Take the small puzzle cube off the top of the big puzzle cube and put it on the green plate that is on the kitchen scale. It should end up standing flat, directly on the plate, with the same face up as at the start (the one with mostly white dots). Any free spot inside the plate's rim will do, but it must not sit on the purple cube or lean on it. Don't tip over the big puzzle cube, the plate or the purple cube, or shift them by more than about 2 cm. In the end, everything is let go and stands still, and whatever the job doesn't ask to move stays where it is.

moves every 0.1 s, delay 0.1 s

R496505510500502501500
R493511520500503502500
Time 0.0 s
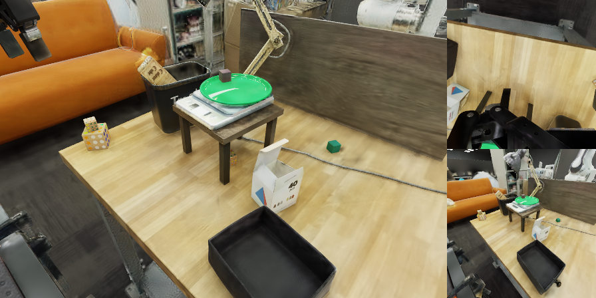C537 R430534350517599501419513557088e368441244

R489517532501506502500
R485521542501507503500
R484523546500508504500
R483524548500508505500
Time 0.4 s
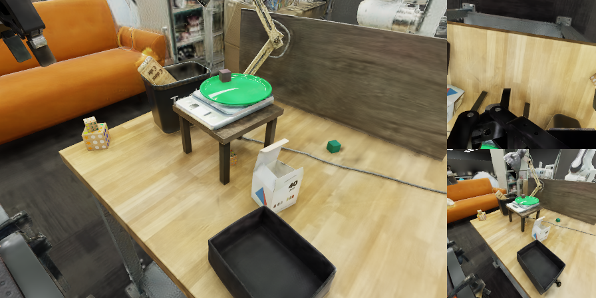C537 R427539356517599501421513560088e371438250

R484524549500508506500
R485524548500508506500
R486525548500509505500
R487525548501509505500
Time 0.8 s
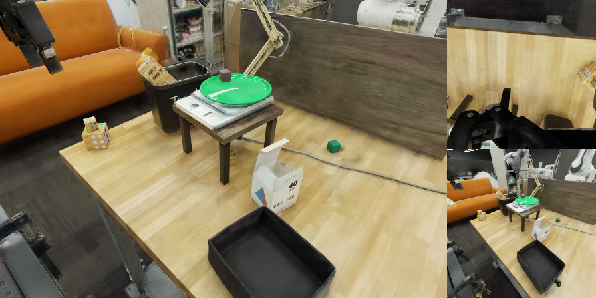C537 R422546368513599500425510565088e378433264

R488525547501509505500
R488526546501509505500
R489527546500509504500
R490527545500509503500
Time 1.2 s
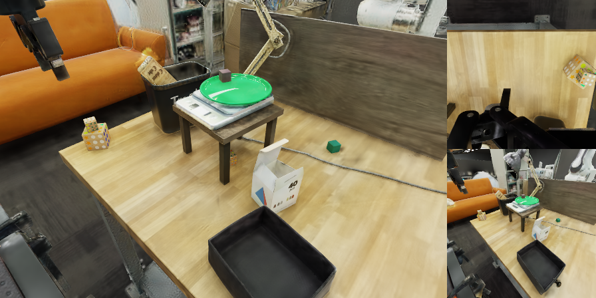C537 R417554381508600500430505572088e386431279

R491529545500508503500
R491530545500508503500
R492530543500508503500
R492532541501508503500
